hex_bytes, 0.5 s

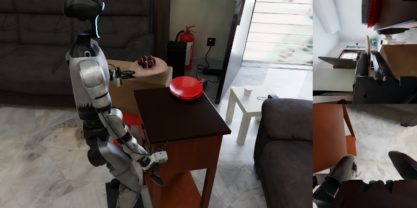R 16 929 708, 57 82 -8, 13 -19 -97, 78. L -125 701 1211, 100 -3 9, 3 100 -2, 12. Camera 1509, 0 60 80, 100 0 0

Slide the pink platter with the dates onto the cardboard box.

80080080080080080000070B8A87DC7F16A87F0FFF
